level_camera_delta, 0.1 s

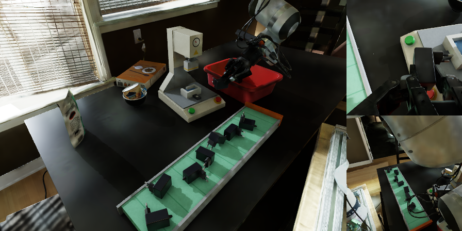R 203 380 763, -74 62 -24, -34 -4 94, 28. Camera 535, -3 59 81, 100 4 0

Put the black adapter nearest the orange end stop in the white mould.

R445512562496483496472
